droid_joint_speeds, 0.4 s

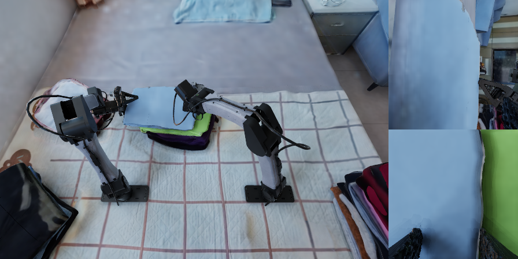R joints 46 119 97 -40 22 48, 394 10 108, 57 5 -82, -10 -99 -13, 51. L joints 22 121 76 -35 75 -4, 423 303 99, 39 -88 -26, 0 -28 96, 85. Camera -137 -11 848, 48 2 -88, 1 -100 -2

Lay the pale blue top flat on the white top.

[0.01, 0.03, 0.04, -0.01, 0.00, 0.01, 0.46, -0.01, 0.01, 0.00, -0.01, 0.01, -0.01, 0.53]
